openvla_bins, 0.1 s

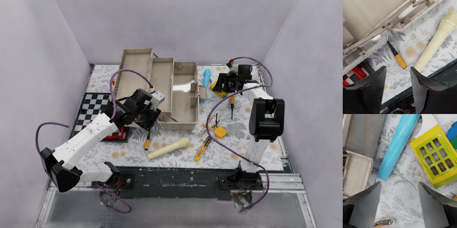R 266 -143 1067, -44 -22 87, 90 -5 44, 60. L -101 35 849, 34 3 94, 78 55 -30, 41. Camera 947, -2 -52 -86

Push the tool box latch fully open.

126 127 131 122 132 134 164 131 139 133 127 132 137 114
